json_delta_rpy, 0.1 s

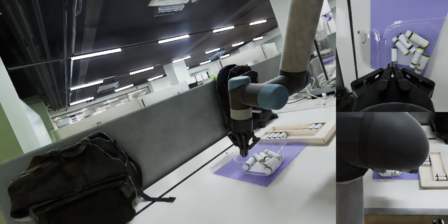R 564 39 76, 29 3 -96, -95 -10 -29, 1. Camera 71 598 381, 86 -51 -5, -49 -79 -37

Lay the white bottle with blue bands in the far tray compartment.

{"arm": {"position": {"x": 1.5, "y": 0.1, "z": -4.5}, "grip": 0.00}}
